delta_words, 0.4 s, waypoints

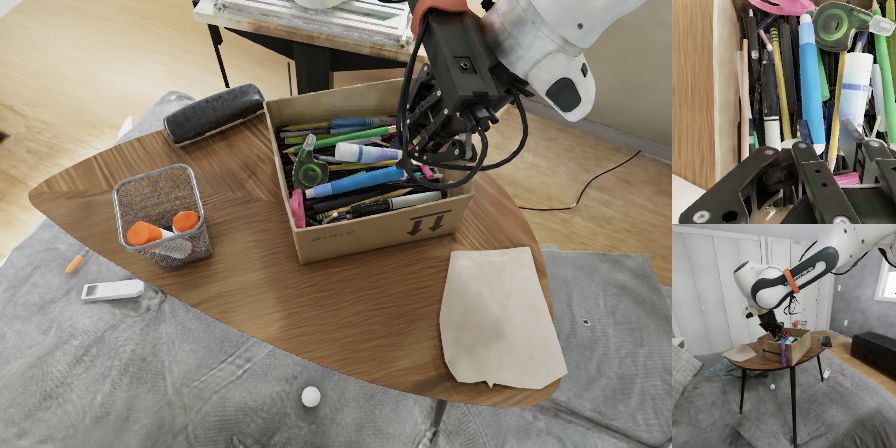R 85 444 319, -49 87 -8, -19 -2 98, 27. Camera 552, 0 90 44, 100 0 0

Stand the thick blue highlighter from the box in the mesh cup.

R left 11 down 43 near 3 tipnear 1 ccw 1 open 1
